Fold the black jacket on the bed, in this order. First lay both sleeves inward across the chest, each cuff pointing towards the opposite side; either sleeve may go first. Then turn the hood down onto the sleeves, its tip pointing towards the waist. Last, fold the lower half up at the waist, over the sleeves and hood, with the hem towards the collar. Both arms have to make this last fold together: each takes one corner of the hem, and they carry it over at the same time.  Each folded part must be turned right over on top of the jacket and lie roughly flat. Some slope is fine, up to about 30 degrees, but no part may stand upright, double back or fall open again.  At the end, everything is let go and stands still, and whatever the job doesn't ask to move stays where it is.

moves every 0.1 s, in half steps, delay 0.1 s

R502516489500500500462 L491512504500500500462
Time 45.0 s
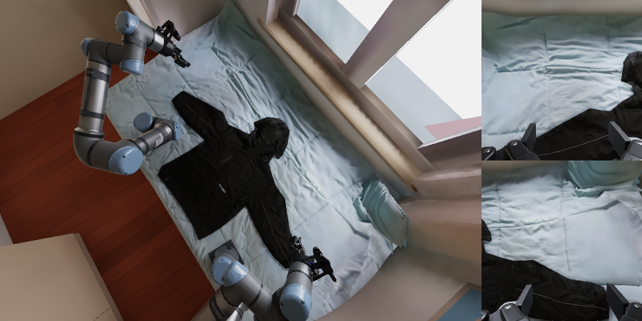C578 R569715204540588525552500415087 L435713425541587526553501415088

R502532478497500501462 L482526506500500500462
R503576448486506508462 L456562515498498503462
R505616421474512512490 L432594524494498506490
R505656398453522523472 L408630533489494514472
R507686380436530532486 L390654539483492520487
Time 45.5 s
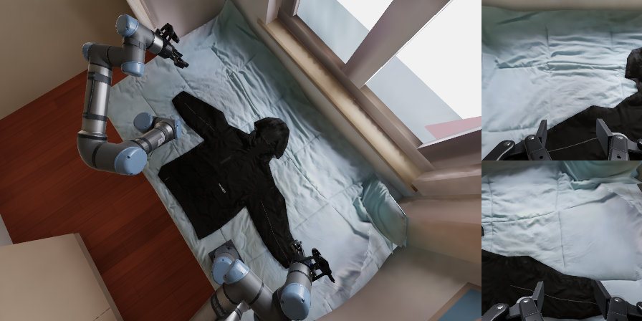C578 R569725197537591517550496413050 L429721427539588525554500416050

R506708378426534537500 L380672540478488529500
R504718377420536540500 L376684540472486535500
R504720388433530534500 L377692538470484538500
R503716399445524525500 L380696537468484541500
R501680421464516518500 L385700536468484541500
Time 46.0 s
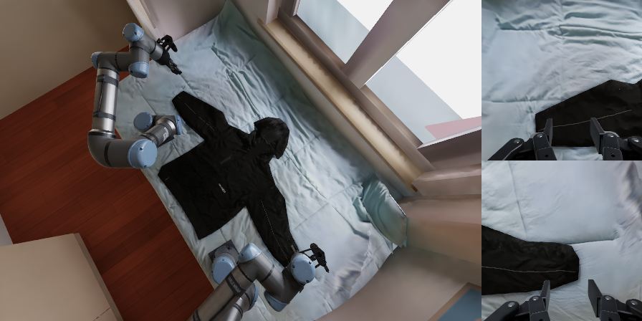C578 R570757180519596478538472412049 L411748433523596516559499419050

R500646442478510510500 L391704534469484540500
R499596462490506505500 L399708532472486535500
R499558478495502501500 L405712529477488530500
R500532488 L417706525483492520500
R501516494 L427700521489494514500
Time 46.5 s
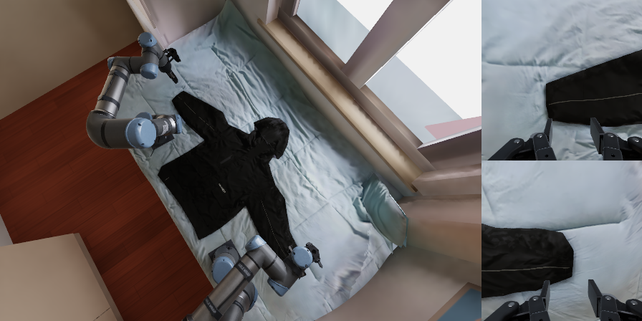C578 R570775173514594468535465413049 L396779439504600502565499424050

R502508497 L444664515493496508500
R501504498 L459630510
L474584505
L485550502
L492526502
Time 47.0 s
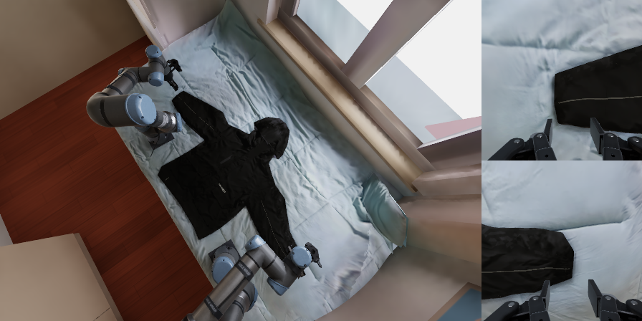C578 R570776173514594468535465413049 L389800441501600499566499425050

L495512501
L497506501
hold
hold
hold
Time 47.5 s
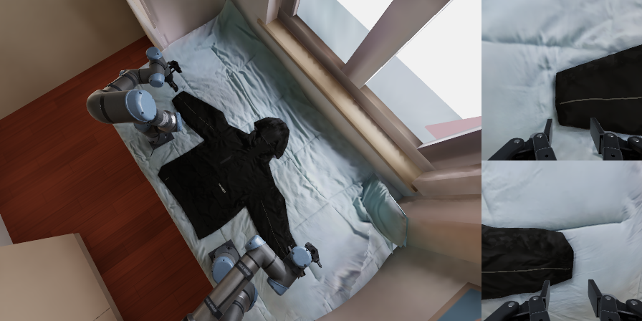C578 R570776173514594468535465413049 L388801441500600499567499425050

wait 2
R503518495 L500518500
R507536488 L500536500
R514584473 L500586500
R519626458 L500630500502500501500
R519640453 L500642500
R517640452 L498642499
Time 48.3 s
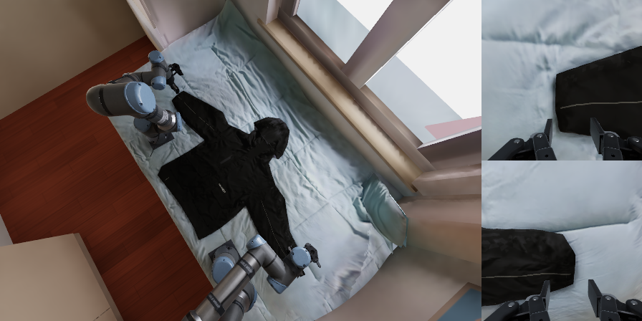C578 R572786170514594468535465413049 L388812441500600500567499425050

R513614459 L499614497
R510590468 L499590497
R506558478 L501558498
R502536485 L501534498
R501520491 L501518498
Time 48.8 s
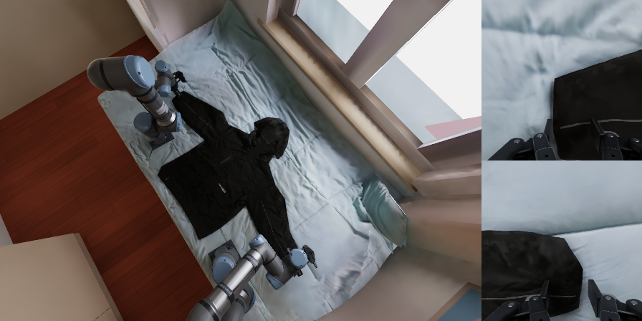C578 R574800165514594468535465413049 L388827441500600500567500425050

R499510495 L501510498
R500506496 L501504498
R499504497
hold
hold
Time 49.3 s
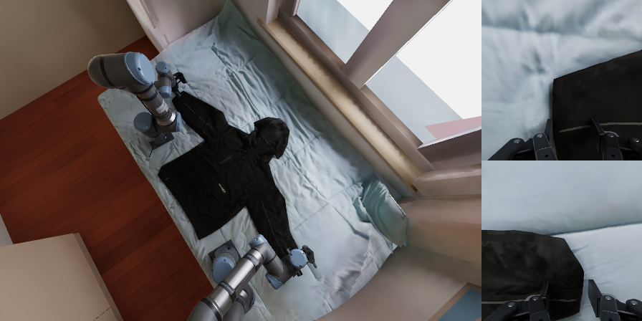C578 R574802164514594468535465413049 L388828441500600500567500425050

hold
hold
hold
R500498500502500501460 L500500500500500500460
R500498500502500501460 L500500500500500500460
R500498500502500501460 L500500500500500500460
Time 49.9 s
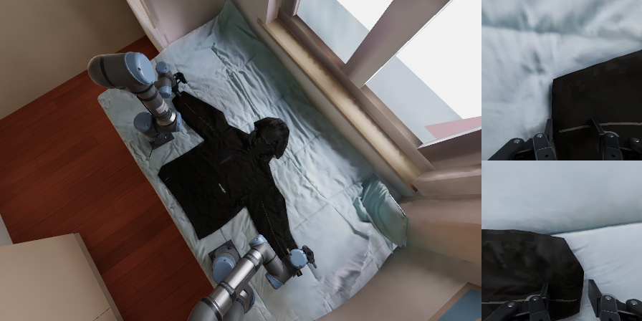C578 R574802164514594468535465413049 L388828441500600500567500425050

hold
R501498503500500500460 L500500500500500500460
R502500501500500500474 L500500500500500500474
R502500501500500500487 L501502498498500499486
R499502502500500500490 L501502498500500500490
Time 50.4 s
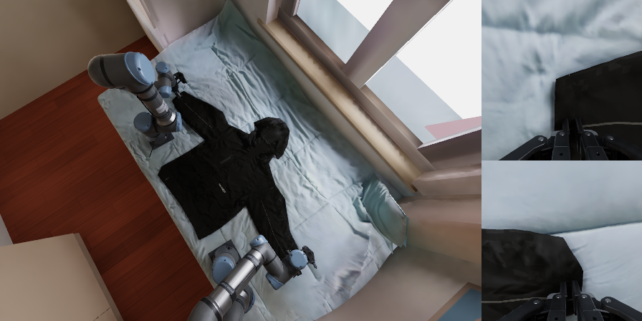C578 R574802164514594468536466413009 L388828441500600500567500425008

R499502502500500500490 L501502498500500500492
R499502502500500500490 L500502500500500500493
L500500500500500500493
hold
hold
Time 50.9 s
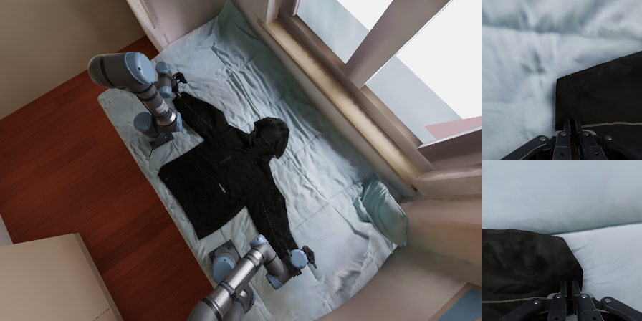C578 R574802164514594468535466413009 L388828441500600500567500425008

hold
hold
hold
hold
hold
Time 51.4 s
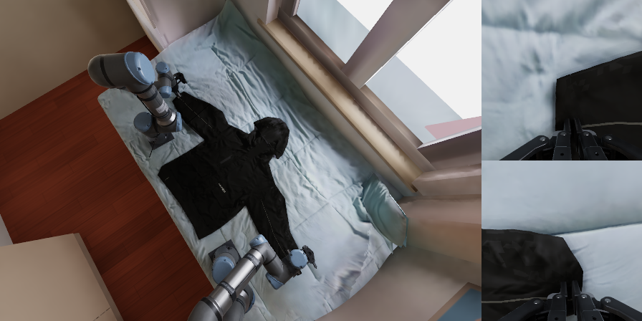C578 R574802164514594468535466413009 L388828441500600500567500425008

hold
L500484500
L502468497
L507422488
L512382479
L523342465
L532312451
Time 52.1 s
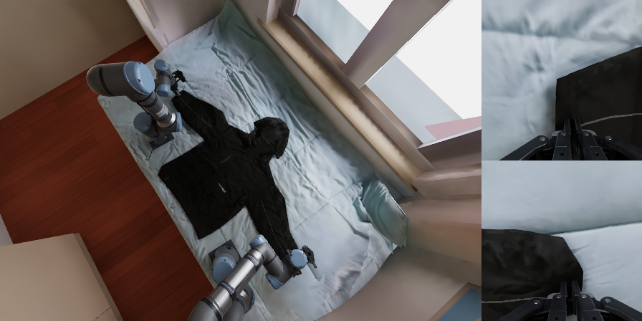C578 R574802164513594468536466413009 L389818439500600500566500425008

L543296437
L553288424
L564290410502500501493
L573294399
L583304386505500503493
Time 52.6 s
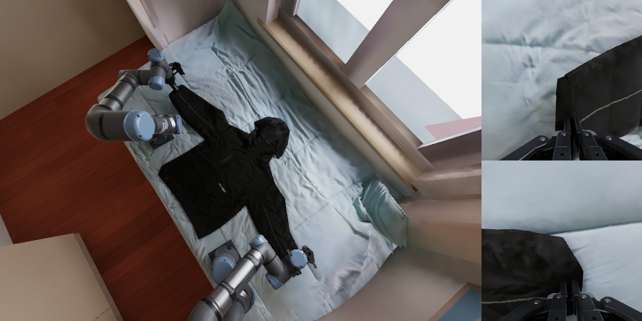C578 R574802164513594468536466413009 L397787429500600500566500425008

L591312380505500503493
L600326369506500506493
L607336361506500506493
L617352353508500507493
L623366346508500507493
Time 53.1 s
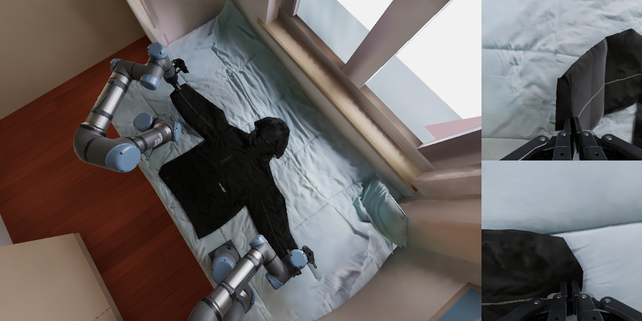C578 R574802164513594468536466413009 L412761410497600502566504425008

L630384338509498505493
L638398333509498505493
L644420327510498506493
L649434323509500508493
L652456321509500508493
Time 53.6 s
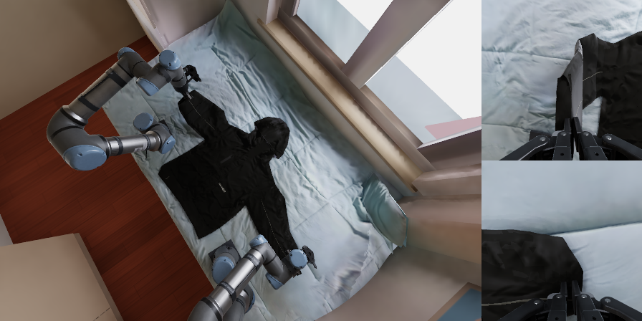C578 R574802164514594468536466413009 L432745386494600507566509426008

L656474319509500508493
L656496319509500508493
L657514317509500508493
L658536320509498508493
L657552321509498508493
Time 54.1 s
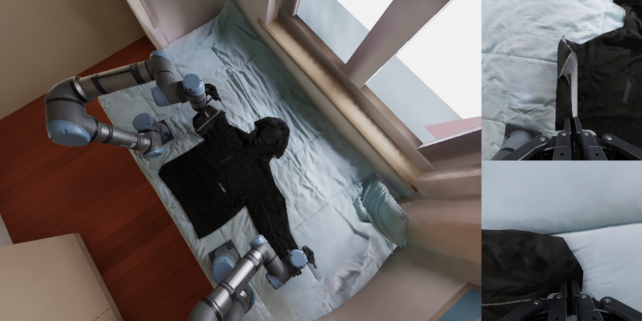C578 R574802164514594468536466413009 L456742360489599511566516426008

L654574326510498506493
L651590332510500506493
L645612340509500505493
L641626347509500505493
L632646358506500506493
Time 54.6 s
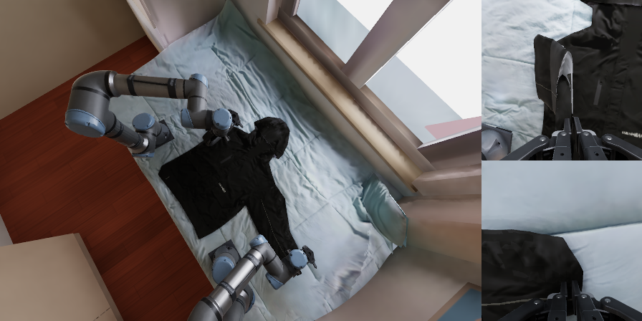C578 R574802164514594468536466413009 L478754335486598516565521427008

L625660365506500506493
L615676378504500505493
L607688389
L594700402503500502493
L585710413
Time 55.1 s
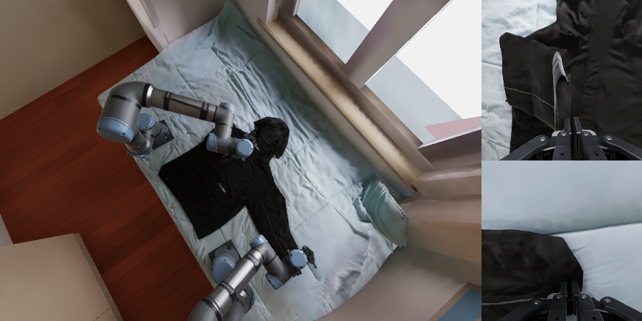C578 R574802164514594468536466413009 L496779316483597518565525428008

L571720428
L561726441
L547708456
L535690470
L522650478
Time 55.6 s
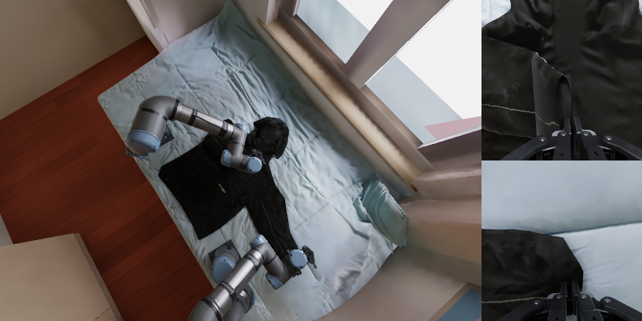C578 R574802164514594468536466413009 L506811307483597519565526428008

L513618487
L507578492
L499552497
L498530499
L497518498
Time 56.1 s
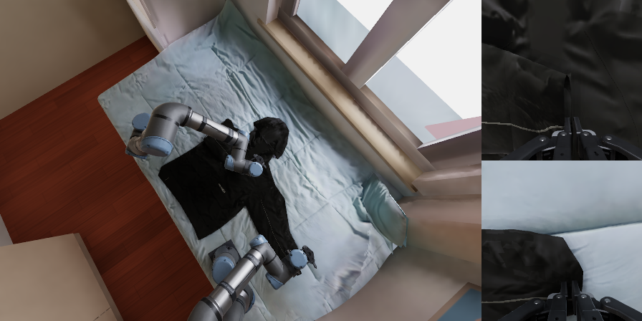C578 R574802164513594468536466413009 L508824306483597519565525428008

L497512498
L497508498
L497508498
L497504498
L498502499
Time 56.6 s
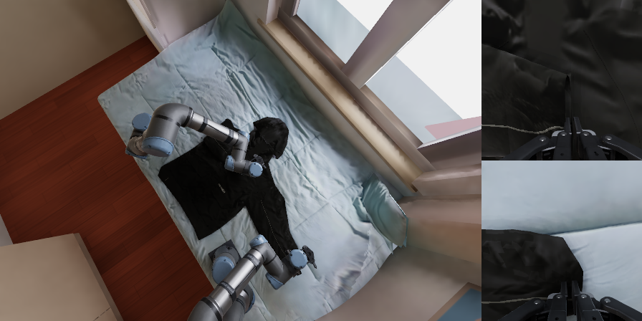C578 R574802164514594468536466413009 L508825305483597519565526428008

hold
hold
hold
hold
R497482505 L500498500500500500540
R493466512 L502498501500500500540
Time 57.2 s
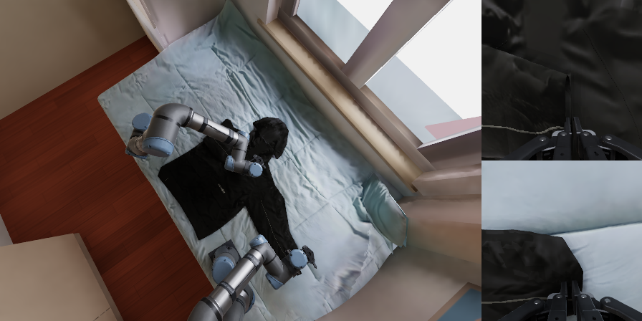C578 R574802164514594468536466413009 L508826305483597519565526428008

R480422533 L502482504500500500540
R470382554 L505466510500500500540
R456346581 L513424524500500500534
R446322601 L522386537501500498520
R435314620 L539354570498518499506
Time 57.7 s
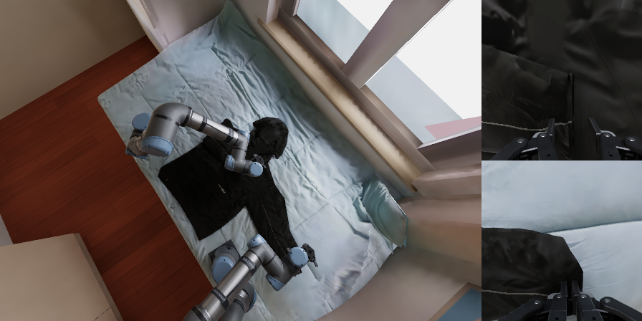C578 R570787172513594468536466413009 L508821307482597519564526428048

R428310632502500501491 L553332598494534499500
R420316644 L570346631488562500500
R416324655503500502491 L582366655486584501500
R412336666 L587404665483602501500
R408348676505500503491 L588434668481612500500
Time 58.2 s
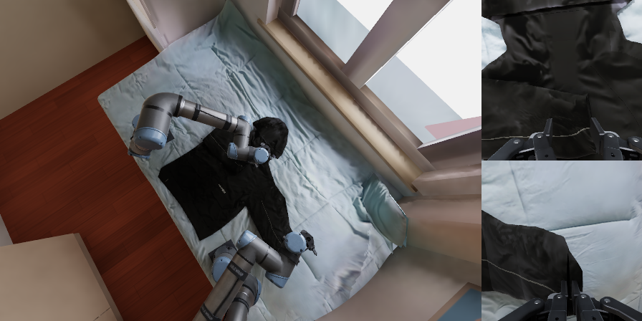C578 R560760193513594469536467413008 L517800323487597518542522412050

R406364686507500504491 L587458665481618500500
R404378694507500504491 L585472661481620500500
R400398704507500504491 L583482657481622500500
R399414710509500505491 L581488656480622502500
R398434716509500505491 L583490660478622501500
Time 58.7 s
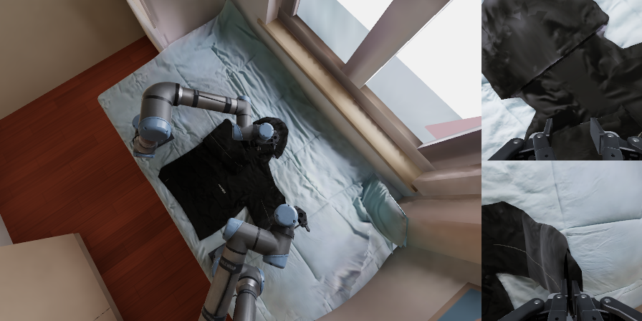C578 R546741222511596472537470412009 L530794347495599513481512402050

R395452721509500505490 L585496665480622502500
R395474724509500505490 L594502681480620502500
R396490727509502505490 L600508694481616500500
R398514728509502505490 L601516701484594500500
R398530728510500503490 L601524704488574500500
